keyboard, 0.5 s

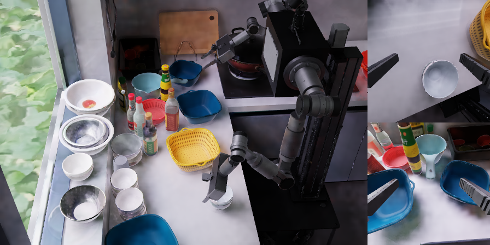R 106 1349 1979, -79 62 -3, -3 2 100, 92. L 92 1412 1176, -31 91 28, 17 -24 96, 92. Base. Camera 1569, 0 67 75, 100 0 0

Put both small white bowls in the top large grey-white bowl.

L> d13 f25 s3 i6 e2 j3
